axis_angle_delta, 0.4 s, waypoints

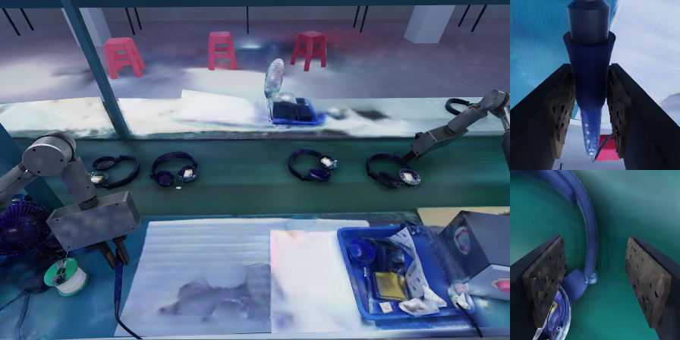R 772 -579 49, 33 15 -93, 40 -92 0, 40. L 364 326 72, -26 -12 -96, 33 -94 3, 20. Base. Camera 81 0 623, 74 0 -68, 0 -100 0

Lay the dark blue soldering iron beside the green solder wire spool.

right gripper: 4.0
left position: -1.9 4.7 0.8; rotation: 0.93 -0.22 -0.28 2.6; gripper: 0.7
base: 0.0 0.0 0.2
